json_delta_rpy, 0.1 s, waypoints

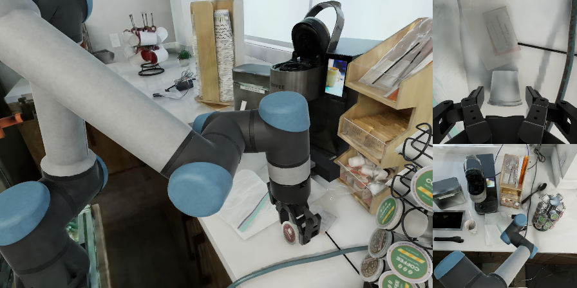R 505 -222 36, 14 0 -99, 0 -100 0, 58. Camera 208 -551 488, 34 81 -48, 90 -42 -8

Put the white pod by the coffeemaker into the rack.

{"arm": {"position": {"x": -3.7, "y": -0.5, "z": 2.5}, "rotation": {"roll": -0.4, "pitch": -2.6, "yaw": 0.1}}}
